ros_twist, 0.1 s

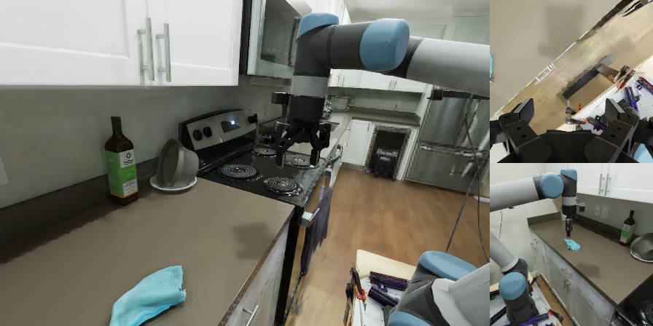R 350 4 297, 0 1 -100, -68 -73 0, 85. Camera 253 539 480, 37 -86 -34, -91 -42 7

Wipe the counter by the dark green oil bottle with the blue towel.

twist: {linear: {x: 0.158, y: 0.075, z: -0.051}, angular: {x: -0.01, y: 0.01, z: -0.42}}
gripper: {position: 0.085}
